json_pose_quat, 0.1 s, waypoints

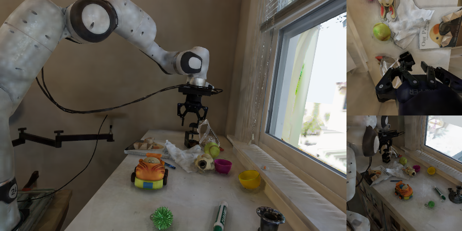R 626 283 101, -5 -1 -100, -90 42 4, 65. Camera 329 -562 266, 24 96 -14, 97 -23 8
{"arm": {"position": [0.626, 0.283, 0.101], "rotation": [0.022, 0.536, -0.844, -0.010], "gripper": 0.065}}

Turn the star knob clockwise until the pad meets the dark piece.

{"arm": {"position": [0.639, 0.281, 0.104], "rotation": [-0.001, 0.550, -0.835, 0.002]}}
